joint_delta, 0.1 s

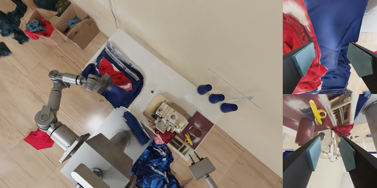R joints 113 -42 82 85 93 -80 -63, 357 -476 149, 31 70 -65, -92 40 -1, 34. L joints 29 49 -17 -109 -71 85 27, 350 347 100, 4 -17 -98, -100 1 -4, 60. Camera 369 26 1308, 9 7 -99, 63 -78 0

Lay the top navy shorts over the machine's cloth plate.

R500500500500500500500499 L488518501493490517479505
